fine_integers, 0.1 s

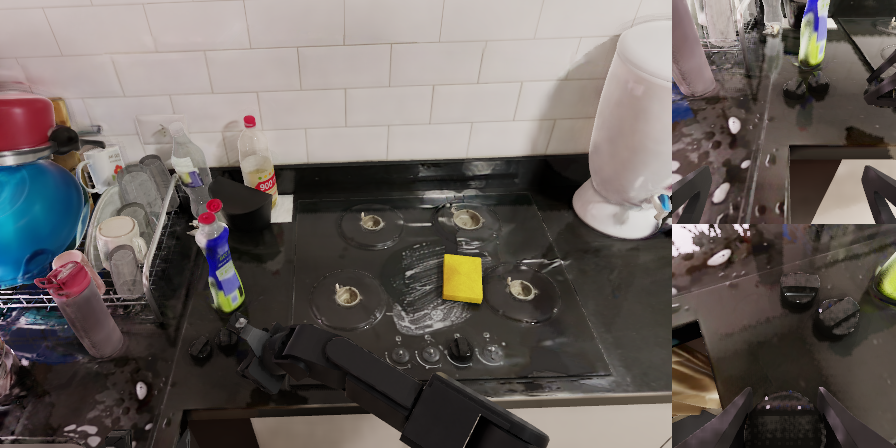R 466 198 48, 29 66 -69, 92 -39 2, 42. L 316 321 87, 94 1 -34, 1 -100 0, 99. Camera -18 25 854, 72 1 -69, -1 -100 -3
46610,19770,4830,-21212,-14193,-9271,4167,31619,32096,8746,-25681,-125,-17946,9919

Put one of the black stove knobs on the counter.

46296,21321,2868,-21355,-14078,-9069,0,31616,32114,8747,-25678,-130,-17944,9919
